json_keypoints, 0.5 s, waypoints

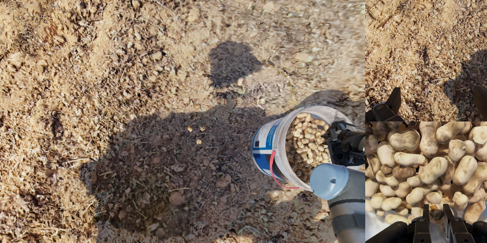R 489 -568 190, 17 -10 -98, 95 28 14, 19. L 372 338 461, 46 -1 -89, 1 -100 2, 88. Camera 456 7 868, 13 -14 -98, -2 -99 14
{"right": {"points": [468.2, -556.1, 308.0, 470.5, -573.7, 187.7, 507.2, -563.1, 193.1]}, "left": {"points": [317.2, 339.4, 568.0, 373.2, 284.6, 462.4, 371.6, 392.1, 460.5]}}

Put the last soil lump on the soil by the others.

{"right": {"points": [463.7, -553.1, 330.4, 470.5, -569.3, 210.8, 498.1, -561.3, 214.8]}, "left": {"points": [317.2, 339.3, 568.0, 373.2, 284.6, 462.4, 371.6, 392.1, 460.6]}}
